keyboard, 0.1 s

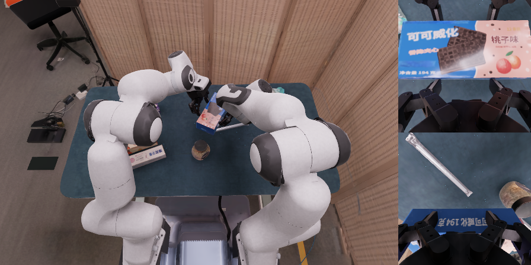R 119 968 654, -38 90 19, -46 -1 -89, 85. L 17 968 706, 37 91 -19, -45 0 -89, 85. Camera 1124, -1 86 50, 100 1 0

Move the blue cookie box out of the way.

R> a13 w5 L> a13 w5
